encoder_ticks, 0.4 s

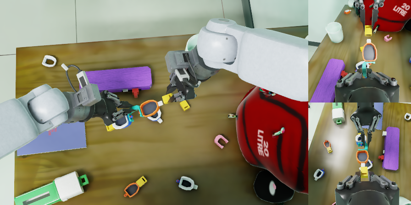R joints -113 -67 69 97 76 -18 -49, 436 -25 189, -7 34 -94, 99 16 -2, 20. L joints -62 -41 122 -110 -78 5 21, 431 77 130, 14 -64 -76, -98 -22 1, 11. Camera 121 43 1229, 28 -2 -96, -9 -100 0
767,1280,2835,3157,2908,1844,1495,20,1339,1576,3435,794,1166,2107,2291,11

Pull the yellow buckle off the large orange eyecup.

811,1320,2897,3313,3145,1746,1758,0,1339,1576,3435,794,1166,2107,2291,0
